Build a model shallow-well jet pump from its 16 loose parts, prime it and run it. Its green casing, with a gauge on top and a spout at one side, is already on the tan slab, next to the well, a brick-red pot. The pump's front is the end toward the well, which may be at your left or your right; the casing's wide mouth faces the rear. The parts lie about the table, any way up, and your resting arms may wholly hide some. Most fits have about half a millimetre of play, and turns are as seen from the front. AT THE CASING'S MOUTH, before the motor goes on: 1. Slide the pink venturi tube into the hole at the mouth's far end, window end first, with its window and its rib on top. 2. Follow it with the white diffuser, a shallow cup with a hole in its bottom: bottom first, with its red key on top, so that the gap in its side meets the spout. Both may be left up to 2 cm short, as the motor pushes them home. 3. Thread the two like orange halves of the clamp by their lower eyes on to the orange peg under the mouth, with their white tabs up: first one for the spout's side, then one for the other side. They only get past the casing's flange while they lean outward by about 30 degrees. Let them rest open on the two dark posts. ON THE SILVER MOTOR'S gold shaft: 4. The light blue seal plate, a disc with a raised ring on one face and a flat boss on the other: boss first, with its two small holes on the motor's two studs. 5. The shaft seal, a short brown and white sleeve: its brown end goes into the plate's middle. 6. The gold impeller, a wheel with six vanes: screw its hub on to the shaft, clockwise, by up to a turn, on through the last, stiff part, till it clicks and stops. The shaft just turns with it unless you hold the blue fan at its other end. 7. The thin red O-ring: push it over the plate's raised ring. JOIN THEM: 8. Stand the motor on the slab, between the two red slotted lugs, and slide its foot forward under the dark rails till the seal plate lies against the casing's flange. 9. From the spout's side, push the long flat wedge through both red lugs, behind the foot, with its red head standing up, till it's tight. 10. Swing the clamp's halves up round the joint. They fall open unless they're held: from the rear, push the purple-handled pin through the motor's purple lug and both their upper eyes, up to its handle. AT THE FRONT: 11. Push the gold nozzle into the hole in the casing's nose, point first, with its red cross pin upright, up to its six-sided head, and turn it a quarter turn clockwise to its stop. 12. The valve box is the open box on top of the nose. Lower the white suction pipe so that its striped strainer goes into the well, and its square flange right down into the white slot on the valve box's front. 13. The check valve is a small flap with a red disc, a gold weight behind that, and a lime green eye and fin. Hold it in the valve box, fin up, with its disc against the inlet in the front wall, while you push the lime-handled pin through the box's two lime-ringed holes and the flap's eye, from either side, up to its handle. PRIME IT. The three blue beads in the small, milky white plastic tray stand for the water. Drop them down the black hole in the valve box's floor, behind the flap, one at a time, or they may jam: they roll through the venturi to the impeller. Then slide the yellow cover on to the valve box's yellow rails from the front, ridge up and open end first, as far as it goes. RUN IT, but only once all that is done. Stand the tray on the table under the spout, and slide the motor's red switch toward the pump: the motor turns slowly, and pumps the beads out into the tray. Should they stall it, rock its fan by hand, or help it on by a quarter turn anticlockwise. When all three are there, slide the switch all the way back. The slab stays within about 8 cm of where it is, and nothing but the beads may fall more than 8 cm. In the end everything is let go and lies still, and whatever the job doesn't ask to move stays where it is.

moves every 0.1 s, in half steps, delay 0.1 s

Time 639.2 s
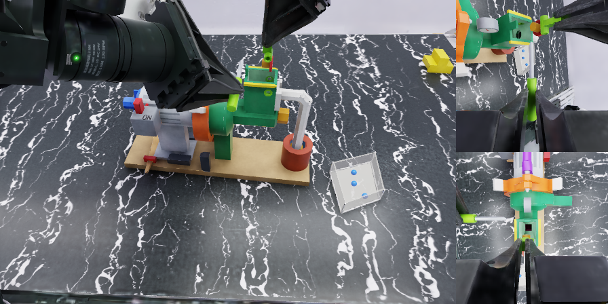C548 R510558353431571511515500599006 L502564335564547560566426488011

L526526500505504492490
L524528500502504494490
L524530498
L524530498
L518528497
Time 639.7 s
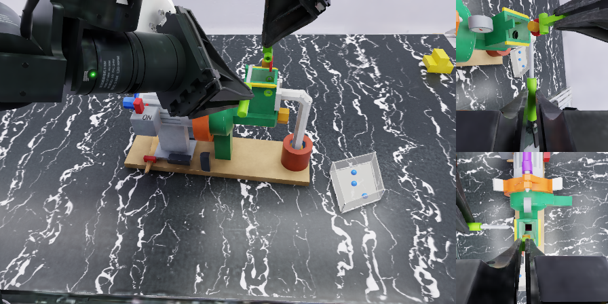C548 R510558353431571511515500599006 L505566336566545560564424487011

L514526497
L510522497
L510522497
L508522497
L508524497
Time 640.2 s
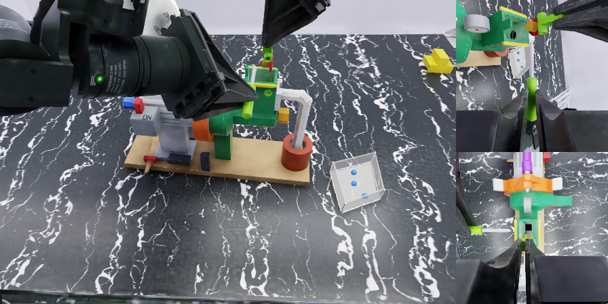C548 R510558353431571511515500599006 L506567336566544561563424486011

L508522497
L506512496
L504500498
L502494500
hold
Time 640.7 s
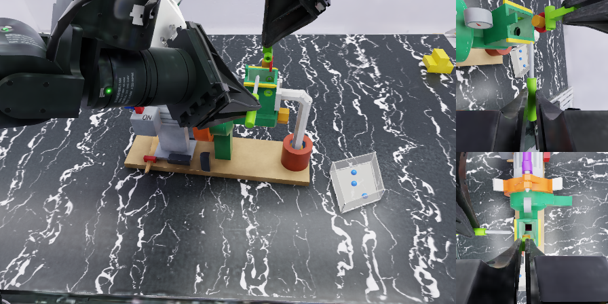C548 R510558353431571511515500599006 L507569335567544560563424486011

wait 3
R498508498 L502506494498500504490
R498518498502498500495 L507510492497498508490
R498526498 L509514489495498512490
R498524498 L511518491493494515490
R496514500508498503495 L508516497493492515490
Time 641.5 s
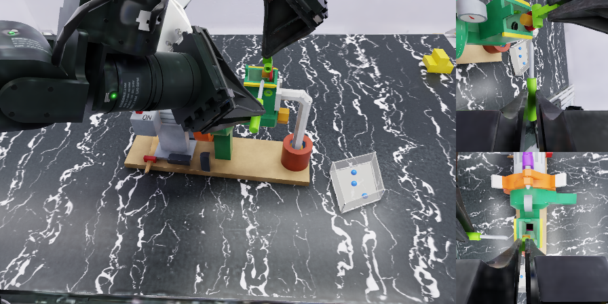C548 R510564353432572509516503599006 L509572333566548558566426486011

R496508500510498503495 L508506503493490511490
R496506498510498503495 L506506506495490508490
R498500498512498505495 L503508508498492504490
R498496498512498505495 L503510508498492502490
R498494498512498505495 L505508508498494500490
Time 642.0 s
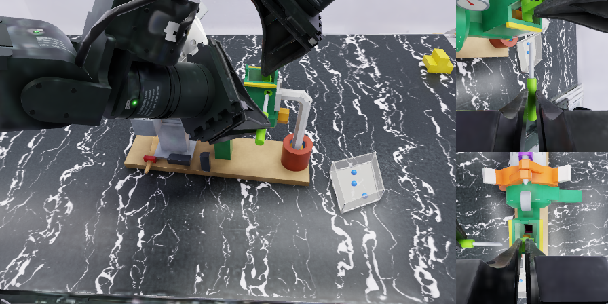C548 R510571353432573508516503599006 L510575333563552558570429488011

R496490498510498505495 L505506508500494500490
R500490498510498505495 L503506512500494500490
R502488498510498503495 L501504516500492498490
R506488498510498503495 L501504516500492498490
R508490497508500503495 L499504518500492498490
